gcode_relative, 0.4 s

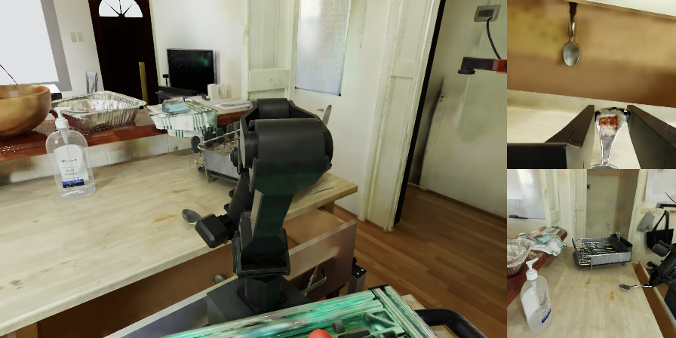R 180 -47 33, 41 7 -91, -16 99 0, 18. Camera -337 258 451, 75 -54 -39, -58 -81 0

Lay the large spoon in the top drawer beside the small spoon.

G91 G1 X-15.5 Y-21.7 Z22.3 A0.3 B8.6 C12.7 S0.0
